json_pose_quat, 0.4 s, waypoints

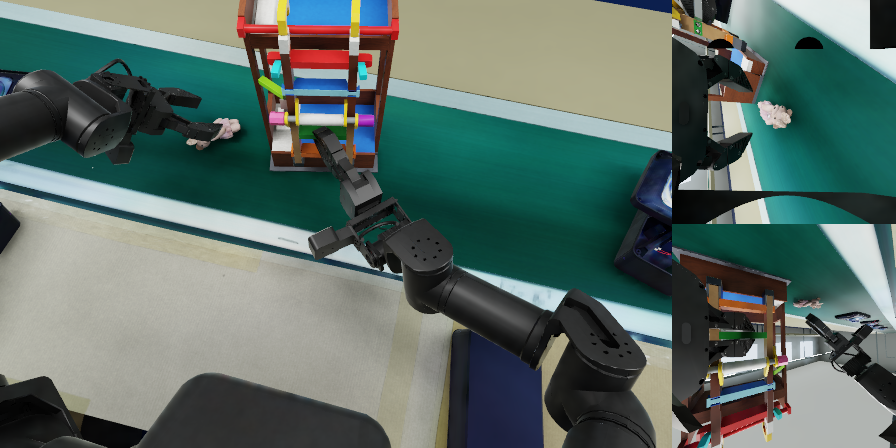R 594 103 157, 73 68 -4, 4 1 100, 14. L 636 366 81, 56 -44 -71, 62 79 0, 81. Camera 126 -43 881, 38 10 -92, 25 -97 0
{"right": {"position": [0.594, 0.103, 0.157], "rotation": [0.270, 0.295, 0.656, 0.640], "gripper": 0.014}, "left": {"position": [0.636, 0.366, 0.081], "rotation": [0.361, 0.300, 0.874, -0.125], "gripper": 0.081}}

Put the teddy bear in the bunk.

{"right": {"position": [0.595, 0.105, 0.132], "rotation": [0.271, 0.295, 0.654, 0.642], "gripper": 0.000}, "left": {"gripper": 0.082}}
